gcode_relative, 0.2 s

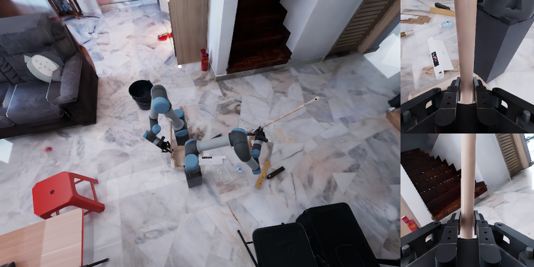R 739 -67 402, 58 81 0, 73 -52 -44, 18. L -147 8 286, 64 -51 -58, -58 -81 7, 17. Camera -92 -812 1918, 14 49 -86, 96 -28 0

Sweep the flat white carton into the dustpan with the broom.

T1 G91 G1 X-41.5 Y25.1 Z-12.2 A-1.3 B-2.2 C12.2 S0.0
T2 G91 G1 X0.0 Y0.0 Z0.0 A0.0 B0.0 C0.0 S0.0
